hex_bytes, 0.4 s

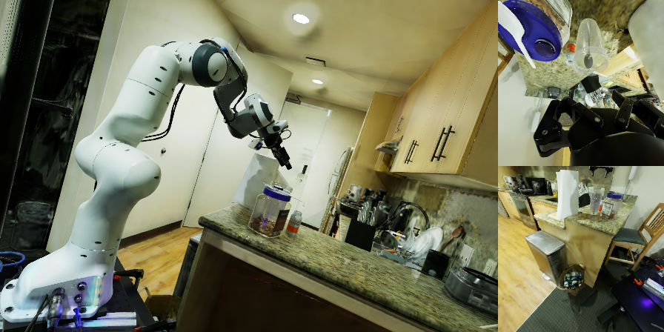R 196 63 1207, 71 68 15, -20 0 98, 88. Camera 328, 3 9 100, 95 -30 0

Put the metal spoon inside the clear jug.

8027F87FD80080080000D
